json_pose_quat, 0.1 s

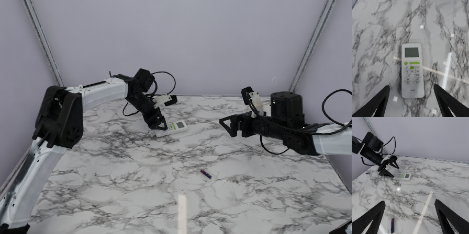R 365 -185 177, 70 59 -40, 54 -81 -25, 95. L 486 60 58, 17 -53 -83, -94 -33 1, 81. Camera -166 2 638, 76 0 -65, 1 -100 1
{"right": {"position": [0.365, -0.185, 0.177], "rotation": [0.256, -0.819, -0.176, -0.483], "gripper": 0.095}, "left": {"position": [0.486, 0.060, 0.058], "rotation": [0.173, 0.781, -0.553, 0.232], "gripper": 0.081}}

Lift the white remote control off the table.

{"left": {"position": [0.490, 0.047, 0.048], "rotation": [0.173, 0.782, -0.550, 0.237], "gripper": 0.080}}
